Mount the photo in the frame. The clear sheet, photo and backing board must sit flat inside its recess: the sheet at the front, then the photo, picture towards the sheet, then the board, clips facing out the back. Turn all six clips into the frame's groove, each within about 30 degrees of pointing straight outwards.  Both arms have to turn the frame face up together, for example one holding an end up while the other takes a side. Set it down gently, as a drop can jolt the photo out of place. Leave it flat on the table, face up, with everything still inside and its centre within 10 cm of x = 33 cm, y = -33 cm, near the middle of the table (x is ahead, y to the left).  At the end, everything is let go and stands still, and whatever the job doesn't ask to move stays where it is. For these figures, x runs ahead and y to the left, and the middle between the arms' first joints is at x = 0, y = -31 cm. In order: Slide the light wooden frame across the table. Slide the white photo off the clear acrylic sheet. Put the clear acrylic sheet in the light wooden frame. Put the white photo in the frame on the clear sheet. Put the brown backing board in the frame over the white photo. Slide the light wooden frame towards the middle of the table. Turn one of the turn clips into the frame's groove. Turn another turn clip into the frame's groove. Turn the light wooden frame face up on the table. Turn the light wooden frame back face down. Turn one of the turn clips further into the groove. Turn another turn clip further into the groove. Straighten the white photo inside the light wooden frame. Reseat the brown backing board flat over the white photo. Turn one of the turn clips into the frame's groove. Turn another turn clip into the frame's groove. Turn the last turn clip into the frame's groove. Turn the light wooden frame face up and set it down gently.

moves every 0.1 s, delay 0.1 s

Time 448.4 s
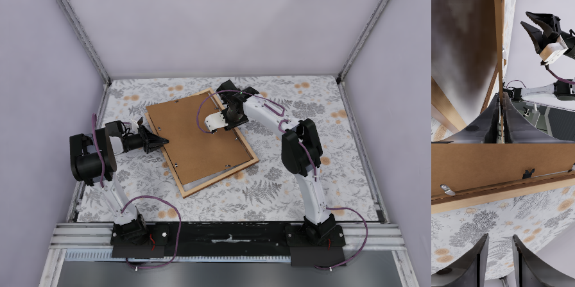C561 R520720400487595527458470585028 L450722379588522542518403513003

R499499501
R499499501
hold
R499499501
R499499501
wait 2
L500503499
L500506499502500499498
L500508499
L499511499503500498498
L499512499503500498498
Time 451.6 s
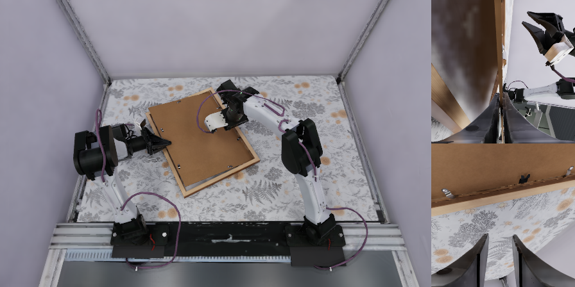C561 R520720401486595528458469585028 L452726380589518543515402509003

hold
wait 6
L501500501499500502514
L503500501498500504506
L504498501497500506508
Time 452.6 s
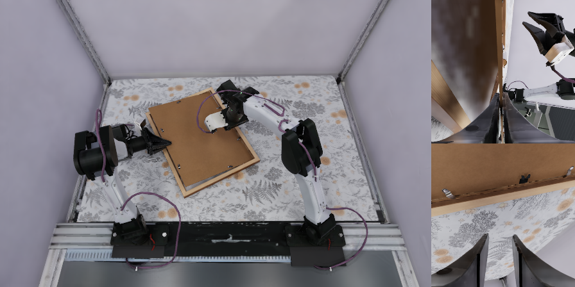C561 R520720401487595528458469585028 L453728379588521542517402514011

L504493503499501508500
L502488506500501511510
L501483510502501513508
L501481510502501515515
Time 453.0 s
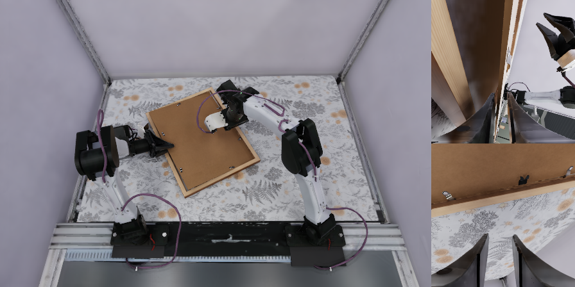C561 R520720401487595528458469585028 L454730378586533540525406522020

L501483509500501517509
L501486508498501518514
L500488508498502518508
L500489508497502518514
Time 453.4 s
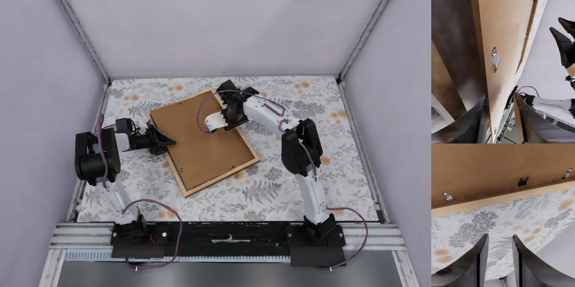C561 R520720401487595528458469585028 L455730379580547537539412527035

L500489508497501518508
L500489508498501517512
L499488508498501517507
L499488509499501517512
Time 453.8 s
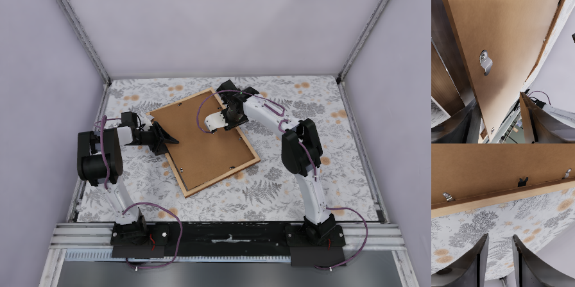C561 R520720401487595528458469585028 L456732379570564530555424534049

L498488509499500517507
L498488509499500517510
L496488509498500517506
L495488509497500518510
